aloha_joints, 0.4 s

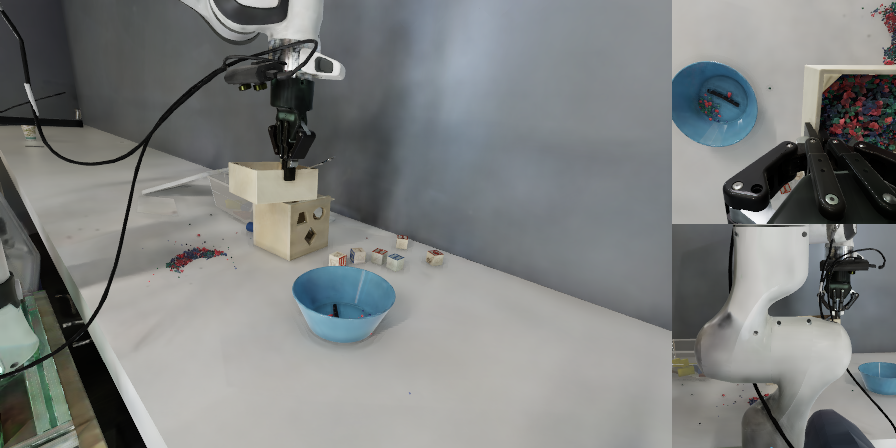R joints -6 -9 -19 -120 -4 111 -14, 454 -223 235, -3 0 -100, 13 99 -1, 6. Camera 64 -729 359, 68 65 -33, 71 -71 6
[-0.105, -0.153, -0.328, -2.096, -0.069, 1.931, -0.250, 0.06]

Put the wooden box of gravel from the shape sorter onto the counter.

[-0.144, -0.219, -0.408, -2.378, -0.101, 2.183, -0.445, 0.00]
